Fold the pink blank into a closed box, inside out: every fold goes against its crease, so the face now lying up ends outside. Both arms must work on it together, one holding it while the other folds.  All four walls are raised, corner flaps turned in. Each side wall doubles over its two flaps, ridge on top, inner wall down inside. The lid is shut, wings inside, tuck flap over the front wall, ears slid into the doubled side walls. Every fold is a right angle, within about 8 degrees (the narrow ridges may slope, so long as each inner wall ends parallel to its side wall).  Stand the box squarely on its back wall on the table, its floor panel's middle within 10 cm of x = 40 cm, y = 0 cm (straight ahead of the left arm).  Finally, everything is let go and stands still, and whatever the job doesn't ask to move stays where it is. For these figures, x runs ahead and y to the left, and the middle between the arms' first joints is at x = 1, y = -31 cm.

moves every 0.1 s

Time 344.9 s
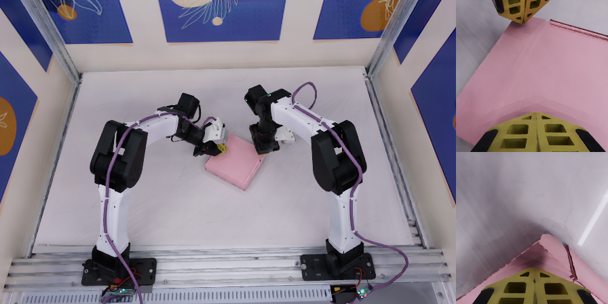C560 R522732385491600499525502403000 L495730385579561489486500401000

R506514500496501498500
R505508500
R503502501
hold
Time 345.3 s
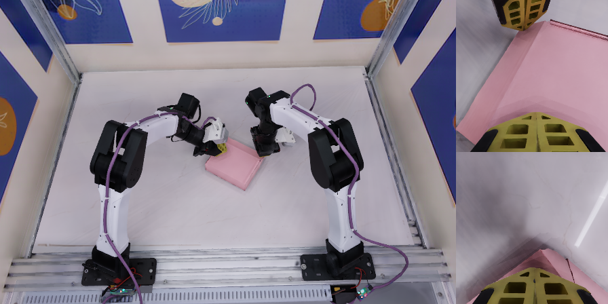C560 R523735385493600497524499403000 L495730385579561489486500401000

hold
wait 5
R504490506 L497492504
R507480512 L495486508
R507481511504494501500 L490486516
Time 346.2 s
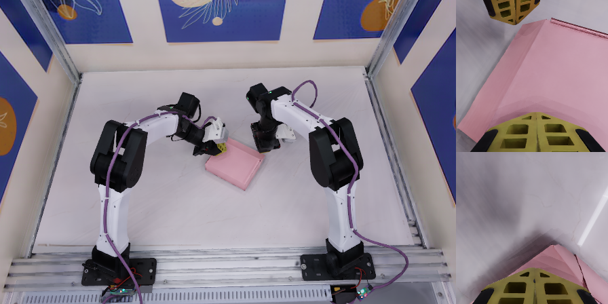C560 R524732389491600499523501403000 L494730386578562490487500401000

R506488505507487502500 L486486523
R504496497509481502500 L484487526
R500493500513478505500 L483488524498501497500
R496484509519477508500 L486490521498502497500
